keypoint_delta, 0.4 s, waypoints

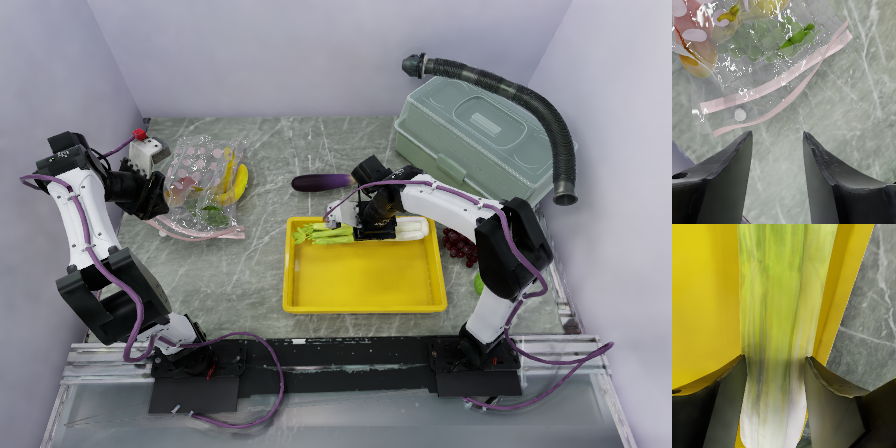R 114 866 498, -23 96 14, -14 -18 97, 43. L -371 736 486, 40 76 52, 80 -1 -60, 40. Camera 942, 1 86 51, 100 -1 0

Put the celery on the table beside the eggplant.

R471454540497492544509507461 L500500500503500498496500504
